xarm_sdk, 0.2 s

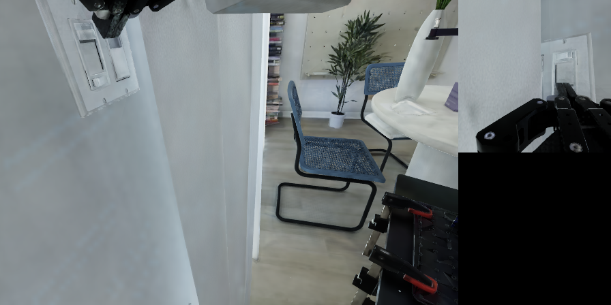R -357 518 434, 1 83 -55, -100 1 0, 0. Camera -488 285 433, 69 51 -52, 58 -81 -2
arm.set_servo_cartesian([-356.8, 518.0, 434.0, 179.6, 56.6, -91.0])
arm.set_gripper_position(2)

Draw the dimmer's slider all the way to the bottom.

arm.set_servo_cartesian([-356.8, 515.6, 433.9, 179.6, 56.8, -91.1])
